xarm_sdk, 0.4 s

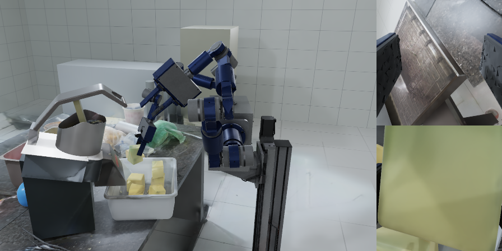R 524 -192 239, 36 15 -92, 40 -92 1, 61. L 352 357 651, 74 12 -66, -57 -38 -72, 52. Base. Head -24 42. Camera 151 1433 985, 6 -94 -34, -100 -6 0
right.set_servo_cartesian([524.3, -191.9, 239.3, 179.4, -23.2, 23.8])
right.set_gripper_position(606)
left.set_servo_cartesian([351.8, 357.5, 651.1, -132.1, -12.2, -69.7])
left.set_gripper_position(513)
base.move(0.0, 0.0, 0.0)
head.move(-24.0, 41.9)

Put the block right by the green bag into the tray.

right.set_servo_cartesian([545.1, -173.2, 159.6, 179.2, -23.3, 23.3])
right.set_gripper_position(560)
left.set_servo_cartesian([351.9, 357.4, 651.2, -132.1, -12.3, -69.7])
left.set_gripper_position(516)
base.move(0.0, 0.0, -0.1)
head.move(-23.9, 41.9)
